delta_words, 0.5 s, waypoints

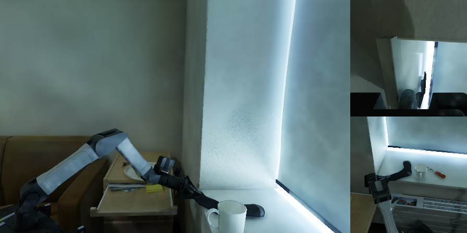R 101 474 960, 94 34 -4, 34 -94 0, 18. Camera 568, 0 14 99, 100 -1 0

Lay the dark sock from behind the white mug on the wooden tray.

R left 4 near 3 tipleft 1 close 18
